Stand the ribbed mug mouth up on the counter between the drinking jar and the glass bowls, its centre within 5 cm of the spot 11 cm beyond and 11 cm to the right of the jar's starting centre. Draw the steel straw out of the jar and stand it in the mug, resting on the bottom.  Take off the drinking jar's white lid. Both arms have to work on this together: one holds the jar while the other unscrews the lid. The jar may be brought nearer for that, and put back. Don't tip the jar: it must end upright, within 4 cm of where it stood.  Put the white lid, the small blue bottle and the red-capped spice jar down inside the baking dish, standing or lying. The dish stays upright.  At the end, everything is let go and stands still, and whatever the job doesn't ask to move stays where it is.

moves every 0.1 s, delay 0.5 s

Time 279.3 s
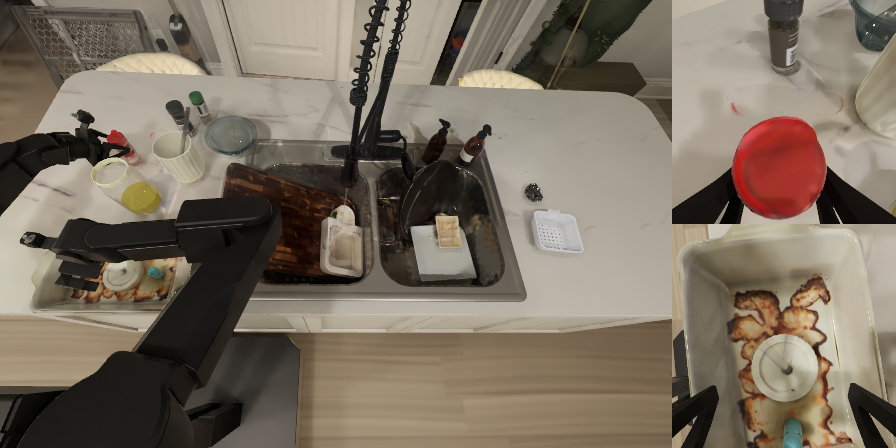C564 R364663306456589504509500600099e463620317 L344670402554558561575501433047e296628300

R516494504501502498500 L493485473501503499490
R519495502499502498500 L485483465501503499490
R515497501 L487485477
R515494504501502499500 L492487477502502499490
R517492504501503499500 L495491471501503499490
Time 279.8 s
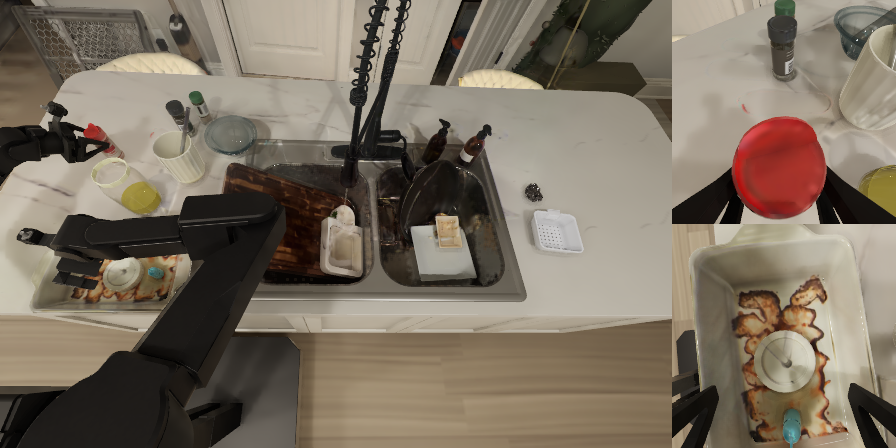C564 R366659307455589505510500600099e465617318 L340660395555558560573500432047e287627293

R520490504500504499500e518484499 L490494462501503500490
R516493504e514484500 L490493474e486502476
R516494504501502499500 L496491474501502499490e488503477
R518499500499503498500 L501490470502503498490
R522497501499505497500 L499492461501504499490
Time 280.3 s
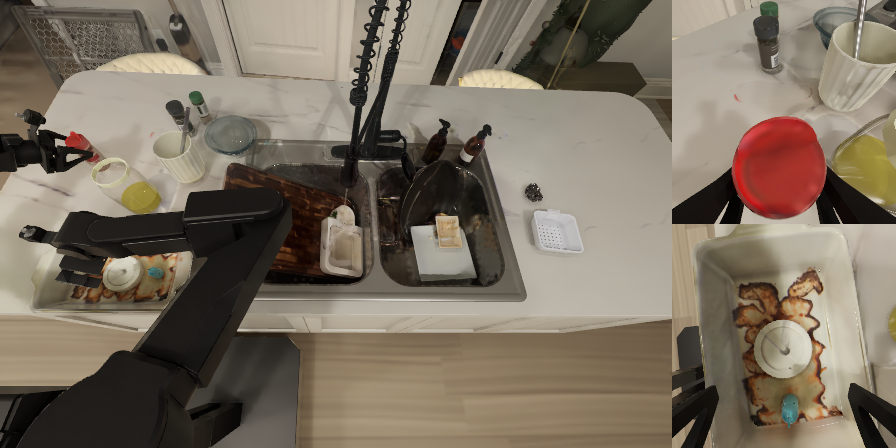C564 R371656306456590505511500599099e469614318 L336657380558558557570500429047e278628282

R517497502500504498500 L496493473
R515495503501504499500 L501490474
R518496503500505499500e515486497 L504490469502502499490
R521495504500506499500e518483496 L505492458501504500490
R519497504501504497500 L503493473
